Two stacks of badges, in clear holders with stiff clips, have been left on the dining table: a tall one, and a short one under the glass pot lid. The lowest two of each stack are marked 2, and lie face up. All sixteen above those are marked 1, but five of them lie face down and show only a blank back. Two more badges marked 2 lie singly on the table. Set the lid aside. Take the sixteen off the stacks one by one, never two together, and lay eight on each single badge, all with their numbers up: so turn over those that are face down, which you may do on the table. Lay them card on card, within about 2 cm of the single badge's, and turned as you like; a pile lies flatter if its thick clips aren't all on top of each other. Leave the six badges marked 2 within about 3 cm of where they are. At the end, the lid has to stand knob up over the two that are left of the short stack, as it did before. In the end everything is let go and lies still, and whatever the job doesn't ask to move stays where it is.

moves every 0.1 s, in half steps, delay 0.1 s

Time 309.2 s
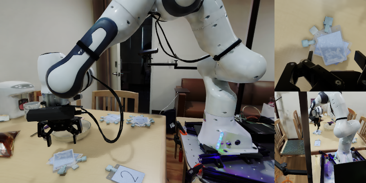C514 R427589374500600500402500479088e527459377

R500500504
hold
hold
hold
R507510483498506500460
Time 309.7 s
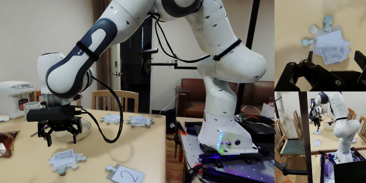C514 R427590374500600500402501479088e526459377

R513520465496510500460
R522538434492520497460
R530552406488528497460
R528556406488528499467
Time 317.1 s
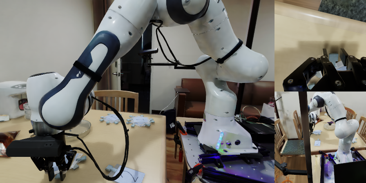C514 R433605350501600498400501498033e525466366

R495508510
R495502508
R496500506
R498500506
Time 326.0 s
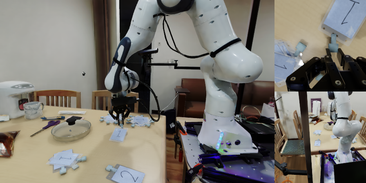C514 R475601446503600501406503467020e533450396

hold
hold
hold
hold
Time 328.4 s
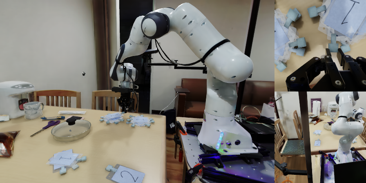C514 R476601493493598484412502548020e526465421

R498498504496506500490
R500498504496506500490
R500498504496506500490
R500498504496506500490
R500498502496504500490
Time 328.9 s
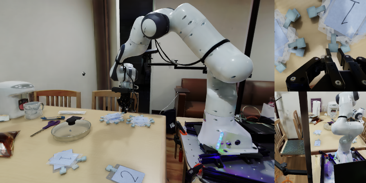C514 R476602494493598483413502549020e526465421

hold
hold
R500498496
R502498496
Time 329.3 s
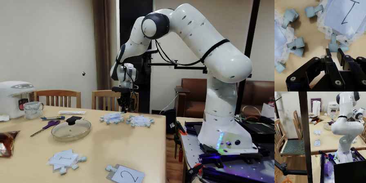C514 R476601494492598482414502550020e527465422

hold
hold
R504500500
R504500500
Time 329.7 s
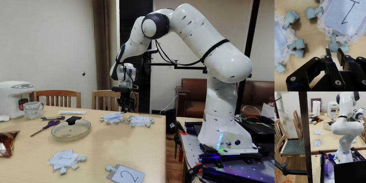C514 R476601494492598482414502550020e527465422

hold
hold
hold
hold
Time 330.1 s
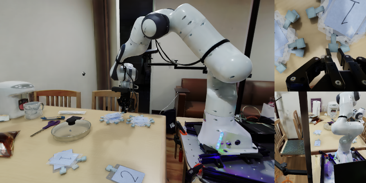C514 R476601494493598482413503550020e527465422

R500500500500500498540
R500498500500500500540
R500482500500500500540
R500464500500500500540
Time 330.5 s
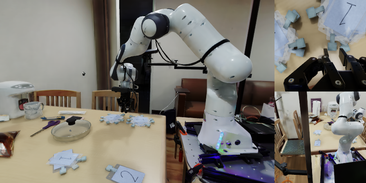C514 R476601494493598482413503550039e527465422

R487454469502482502540
R471446437504466504540
R451454388507442507532
R440466348509424511523
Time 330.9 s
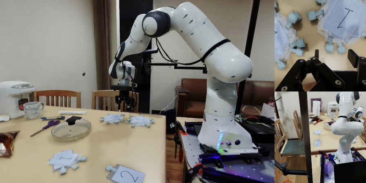C514 R472596490495598483408502539074e528462419

R436476326511412513514
R436484324513406515505
R440484328515404515500
R442484335515404515500
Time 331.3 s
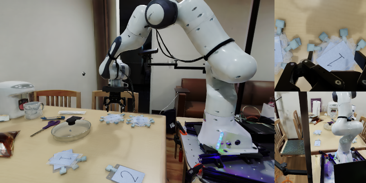C514 R458594461499599485401497490088e528457408

R445482337515404515500
R445482337513404515500e524466452
R449484337513402513500e522470456
R449484337511402513500
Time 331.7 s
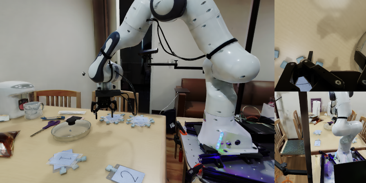C514 R449593439500599489414495450088e529454400

R453484340511402513500
R453484338509404511500
R454486336509404511500
R450486335509402509500
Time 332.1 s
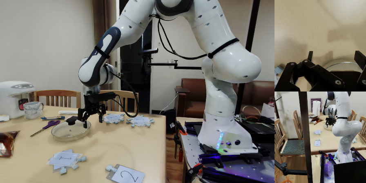C514 R441592413502600493446495416088e530453394

R445488339509404509500
R443490341507406509500
R447494361505416506500
R454500378506424502500
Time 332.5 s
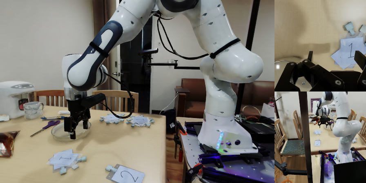C514 R434589388500600497489497401088e529454387

R465506413506442501500
R473506438504456500500
R483508464502472500500
R489506483500482500500
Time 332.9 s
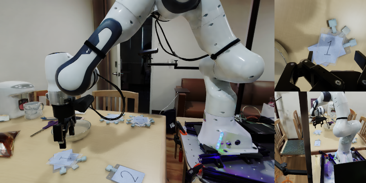C514 R430589377500600500512500401088e527456383

R495506492500488500500
R499504494500490500500
R499504494500492500500
R499504494500492500500
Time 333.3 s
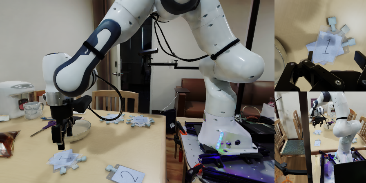C514 R429589377500600500515500401088e527457383

R501504492500494500500
R501502494
R501502494
R500500496
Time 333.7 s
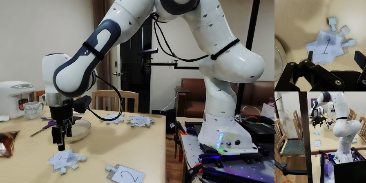C514 R429590376500600500518500402088e527457383

hold
hold
hold
hold
R518512503498496500460
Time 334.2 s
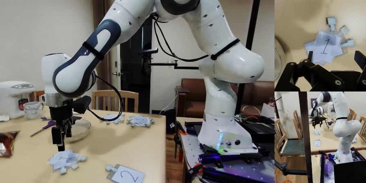C514 R429590376500600500518500402088e527457382

R536524505498490500460
R568546508496480498460
R591562512496472500460
R592560510494474501467
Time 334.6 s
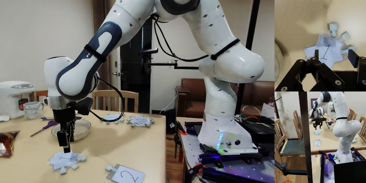C514 R437597378503600501528500404052e527457383

R588552507494476503477
R560536501494484503486
R538524497494492505495
R520510496494496505500
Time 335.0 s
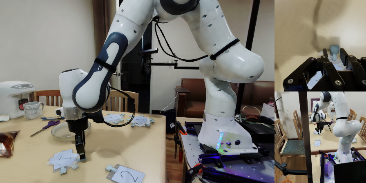C514 R445604379504600500536499407033e526457384

R510506495496498506500
R506502495496500506500
R504502494496500506500
R502504494496502506500
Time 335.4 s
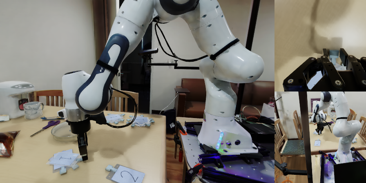C514 R446605379504600500537499407033e526458384

R502504494496502506500
R502504494496502506500
R502504494496502506500
R502502494496502506500
R504502494496502504500
R504498496
R502496498
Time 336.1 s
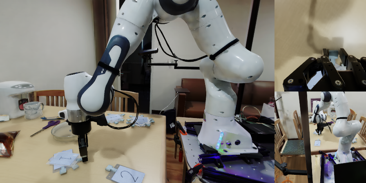C514 R446606378502600498536498407033e526458385

R500494500
R500494500
R502494500
R502494500
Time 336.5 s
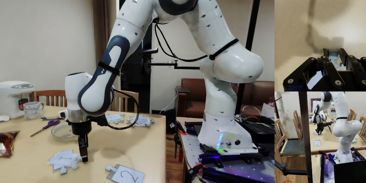C514 R446606378502600498536497407033e526458385

R502494500
R502496500
hold
hold
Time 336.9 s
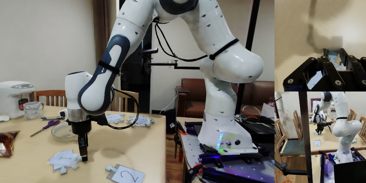C514 R446605378501600498536498407033e526457385

hold
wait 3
R502500500500500500467
R502500500500500500467
R502500500500500500470
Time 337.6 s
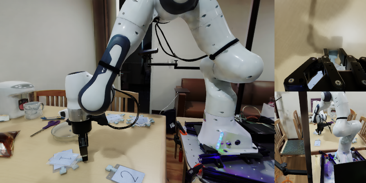C514 R446605378501600498536497407021e527457385

R500500500500500500479
R500500500500500500480
R500500500500500500480
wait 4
R500482500
R500464500
R503438512500504500490
R510418525500510498490
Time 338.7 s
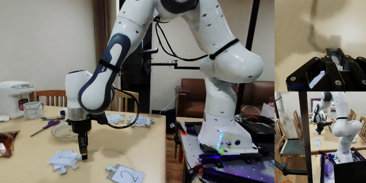C514 R445603378501600498536498407020e529455386

R522420568502530498490
R533430609502548498490
R544444644502564496490
R551452663502572496490
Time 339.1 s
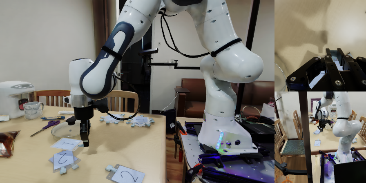C514 R448592390500600498519498402020e535449389

R552460669502578496490
R552466667502580498490
R551476663502580498490
R549486661500582498490
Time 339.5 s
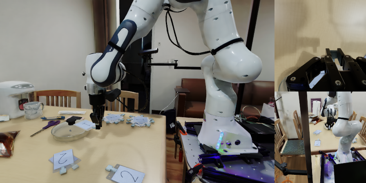C514 R455587417499600499481499402020e540445395

R545498660500582498490
R543508662500582498490
R537514654502576498490
R532522643502572496490
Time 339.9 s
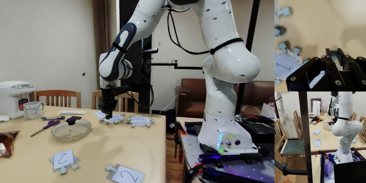C514 R463586442498600499445498417020e541444401

R519528614502558496490e471528540
R506532593502546496490e467532535
R493540562502532498490
R485546539502520498490
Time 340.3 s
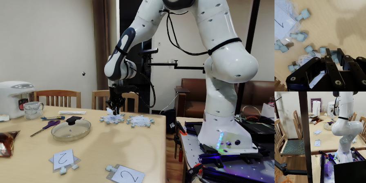C514 R469590457500600499425499434020e539446406

R478552520502512498490
R475556514502508500490
R475550514504506500490
R476542518504504502490
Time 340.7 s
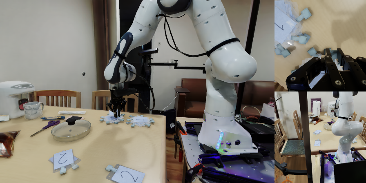C514 R469595457501600498423499436020e536449407

R476532518504504502490
R476526518
R478520518
R478516518
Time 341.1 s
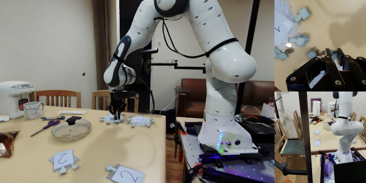C514 R468598457500600498423499436020e534451408

R479514516
R479514516
R479514516
R479514516
R483512515
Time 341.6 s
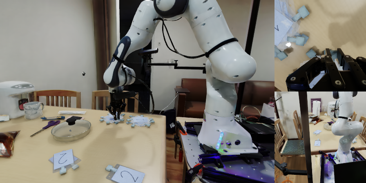C514 R467599459500600499423499436020e533452409

R489510509
R494506505
hold
hold
